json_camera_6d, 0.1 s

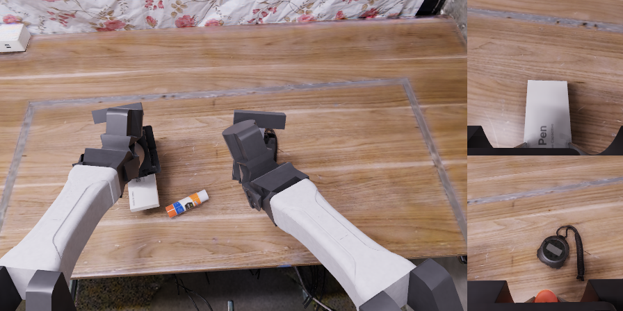R 33 24 758, -3 -32 95, 100 6 5, 24. L -215 29 792, -17 -14 98, 97 -20 14, 50. Camera 760, 0 -48 -88
{"right": {"position": [0.033, 0.024, 0.758], "rotation": [0.071, -0.946, -0.316, 0.997, 0.059, 0.050], "gripper": 0.024}, "left": {"position": [-0.215, 0.029, 0.792], "rotation": [-0.177, -0.970, -0.167, 0.969, -0.201, 0.141], "gripper": 0.050}}

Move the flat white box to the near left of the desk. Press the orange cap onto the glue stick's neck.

{"right": {"position": [0.036, 0.030, 0.750], "rotation": [0.051, -0.946, -0.319, 0.986, -0.004, 0.169], "gripper": 0.017}, "left": {"position": [-0.230, 0.041, 0.755], "rotation": [-0.188, -0.955, -0.230, 0.966, -0.222, 0.130], "gripper": 0.043}}
